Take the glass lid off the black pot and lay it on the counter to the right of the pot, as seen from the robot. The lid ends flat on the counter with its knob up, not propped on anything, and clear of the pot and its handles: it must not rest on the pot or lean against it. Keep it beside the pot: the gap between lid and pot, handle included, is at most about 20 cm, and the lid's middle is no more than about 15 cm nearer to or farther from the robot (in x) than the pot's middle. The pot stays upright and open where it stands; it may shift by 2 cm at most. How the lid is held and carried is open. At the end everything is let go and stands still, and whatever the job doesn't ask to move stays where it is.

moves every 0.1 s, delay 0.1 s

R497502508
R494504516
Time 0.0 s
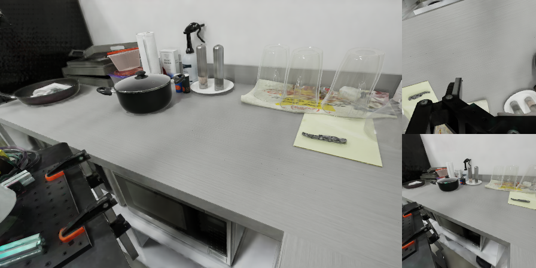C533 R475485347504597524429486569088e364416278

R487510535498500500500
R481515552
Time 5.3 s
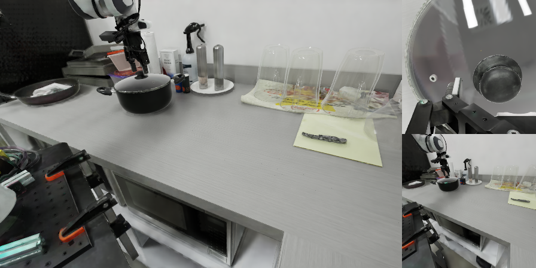C533 R430558466500600501428500569088e412435363

R500499499499500500460
R500500499499500500460
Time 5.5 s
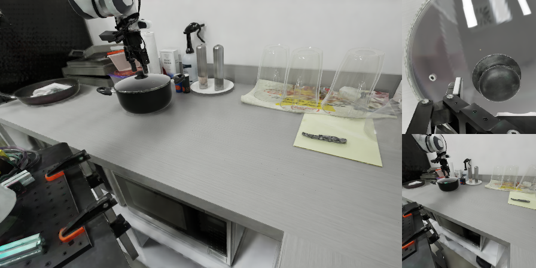C533 R430558467500600501428500569082e412435363

R500500499499500500460
R500500498499500500460
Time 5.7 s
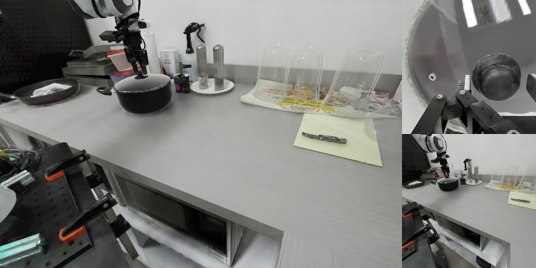C533 R430558467500600501428500569062e412435363

R500500498499500500460
R500500498499500500460
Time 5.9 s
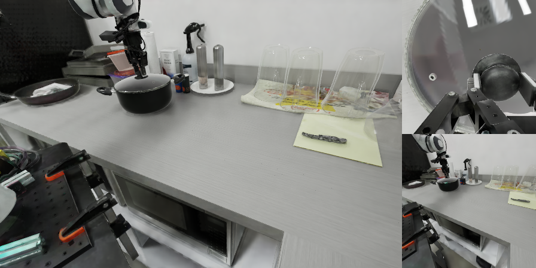C533 R430558467500600501428500569048e412435363

R499500499499500500460
R499500499499500500460
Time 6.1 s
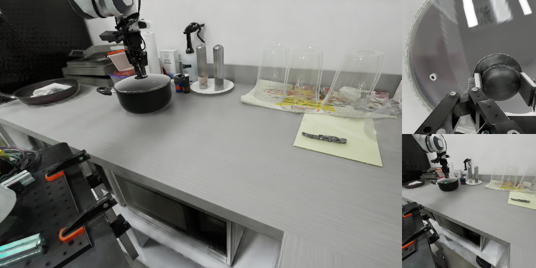C533 R430558467500600501428500569047e412435363

R499500499499500500460
hold
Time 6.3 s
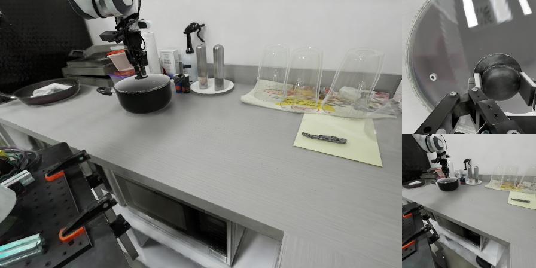C533 R430558467500600501428500569047e412435363

hold
hold
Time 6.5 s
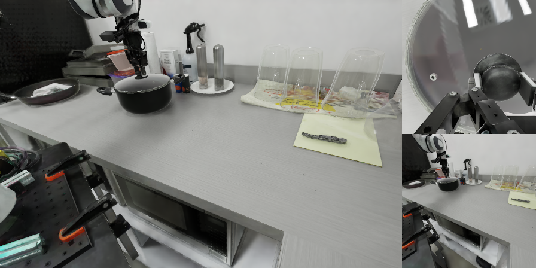C533 R430558467500600500428500569047e412435363

hold
R500492499
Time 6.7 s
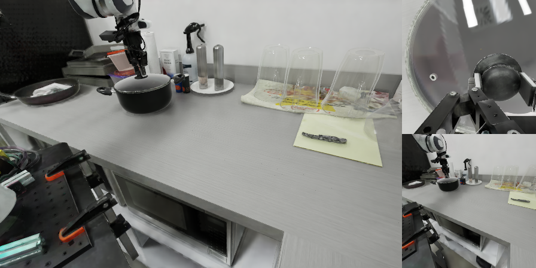C533 R430558467500600500428500569047e412435363

R500483499
R500469499
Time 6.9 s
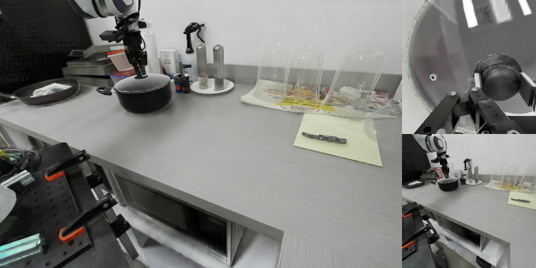C533 R430558466500600499428501569047e412435363

R500456500
R500452501
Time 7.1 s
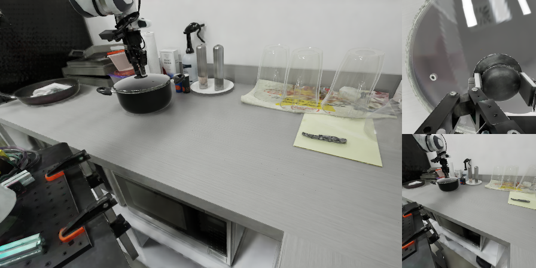C533 R430556466501600498428502569047e412435363

R499453501
R498463500503500501490
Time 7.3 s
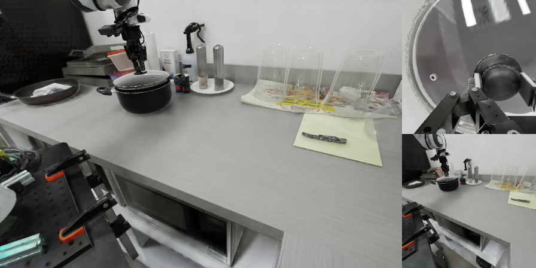C533 R431552466501600497428503569047e411433362

R497474499503500502490
R497481499503500502490
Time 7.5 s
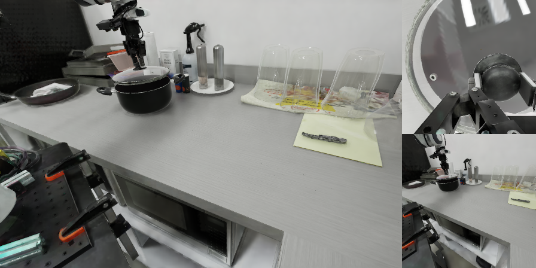C533 R431548466502600498428503569047e410432361

R497485499502500502490
R497485499502500502490
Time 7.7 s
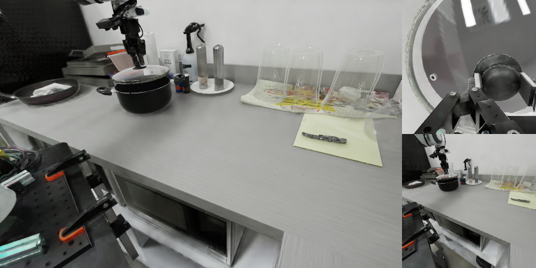C533 R431548466502600498428503569047e410432361

R497485500503500502490
R497485499503500502490
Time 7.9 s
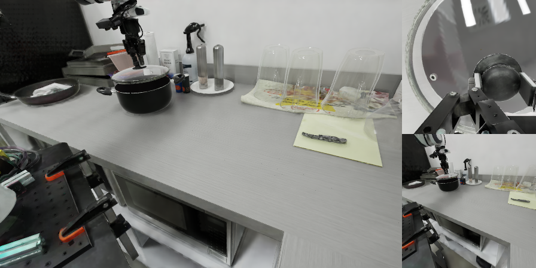C533 R431547466502600498428503570047e410432361

R498488498
R499493497
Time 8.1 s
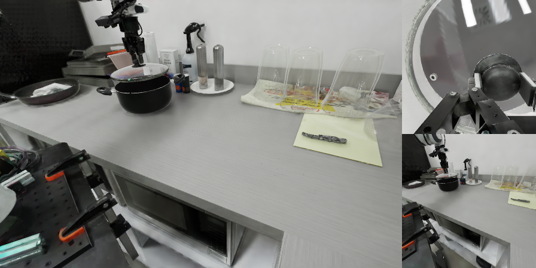C533 R430545467501600499428501570047e410431360

R500498496
R501502497
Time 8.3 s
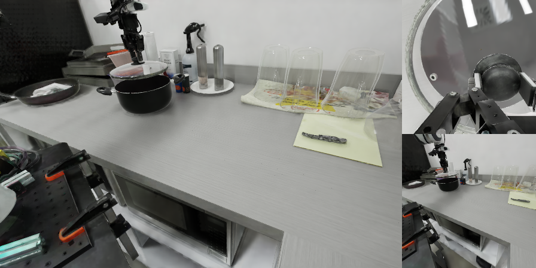C533 R430543467500600500428500570047e410430359

R501503499
R500503501
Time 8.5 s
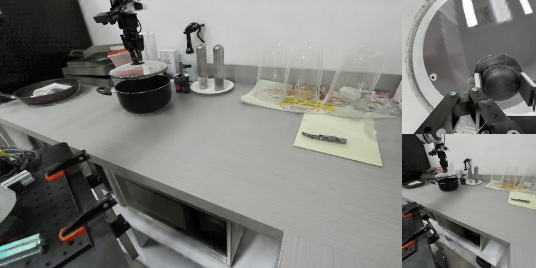C533 R430543466500600499428501569047e410429358

R500502503
R500501504
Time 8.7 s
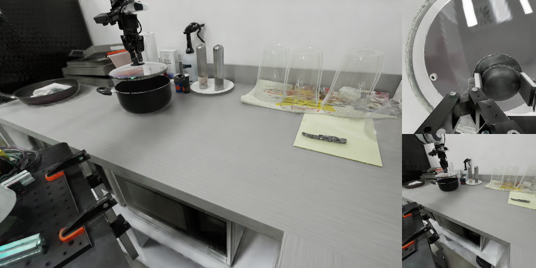C533 R430544465500600499428501569047e410429358

R500500504
R501500504
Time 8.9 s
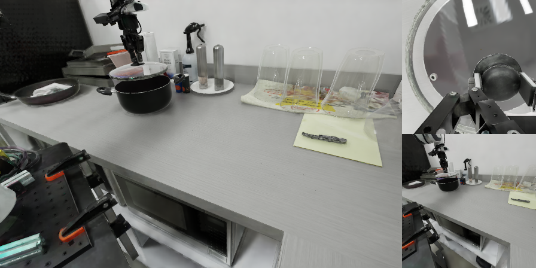C533 R430544466500600499428500569047e410429358

R500501502
R500501502
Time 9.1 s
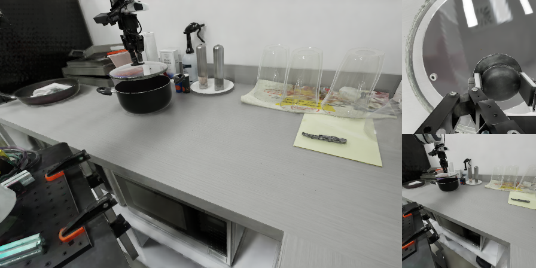C533 R430544466500600500428500569047e410429358

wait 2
R508501497
R516501493
R528501486
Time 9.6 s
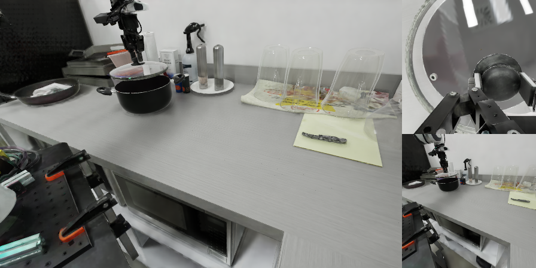C533 R431544466500600500428500569047e410429358

R538501479
R543500475
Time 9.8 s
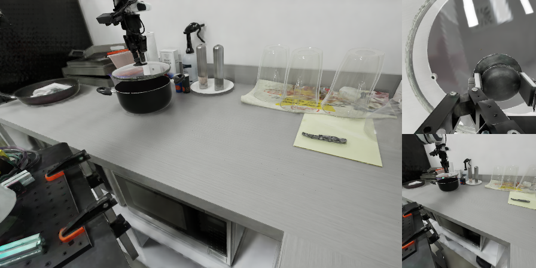C533 R434544465500600500428500569047e411429358

R545498473
R543496472
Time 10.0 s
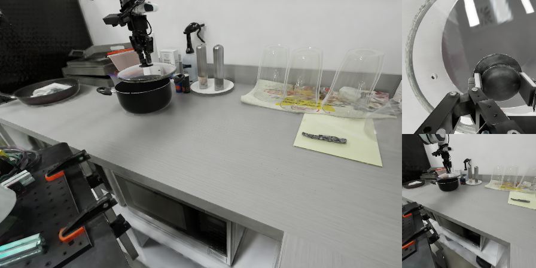C533 R441545461500600500428500570047e413429356

R541495472
R528495479
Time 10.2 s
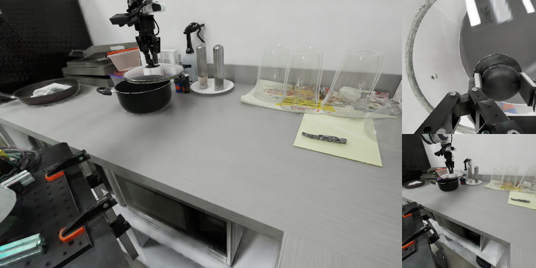C533 R449545458500600500428500570047e415428355

R528495479
R530495479
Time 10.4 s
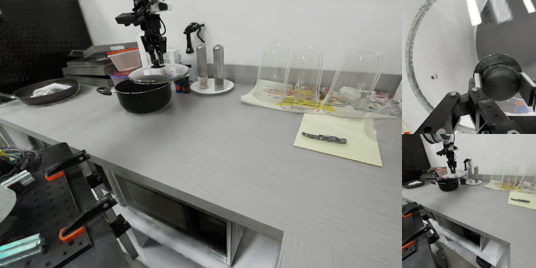C533 R454545455500600500428500570047e416428353

R536496476
R529496480
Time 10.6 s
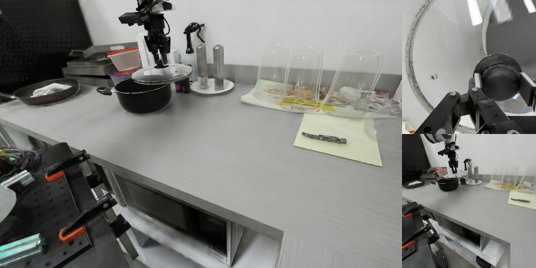C533 R458545452500600500428500570047e417428352

R531496479
R532496478
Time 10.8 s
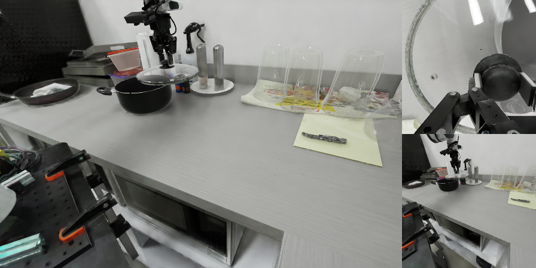C533 R464545449500600500428500570047e419427351

R536496476
R529496480
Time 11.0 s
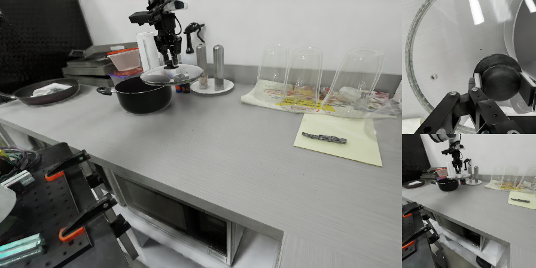C533 R469545446500600500428500570047e420427350

R531498480
R532500480
